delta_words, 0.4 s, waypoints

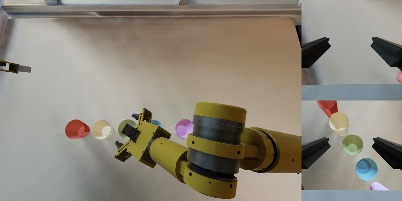R -89 548 49, -43 87 24, 50 1 87, 90. L -513 552 287, 8 94 34, 97 0 -25, 89. Camera 703, -1 96 26, 100 1 0

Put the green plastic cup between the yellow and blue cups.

R right 67 up 68 near 36 tipaway 0 open 1 L right 0 open 2
